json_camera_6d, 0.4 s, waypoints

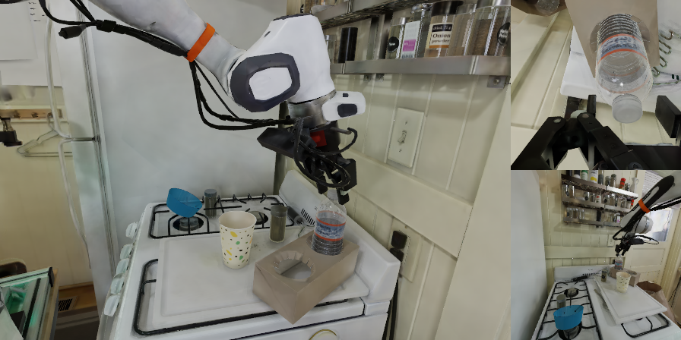R 162 51 609, 29 86 42, -45 -26 85, 59. Camera 501, 5 -95 -32
{"arm": {"position": [0.162, 0.051, 0.609], "rotation": [-0.842, 0.440, -0.313, -0.453, -0.261, 0.853], "gripper": 0.059}}

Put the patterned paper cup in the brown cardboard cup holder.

{"arm": {"position": [0.152, 0.030, 0.600], "rotation": [-0.842, 0.439, -0.313, -0.453, -0.260, 0.853], "gripper": 0.062}}
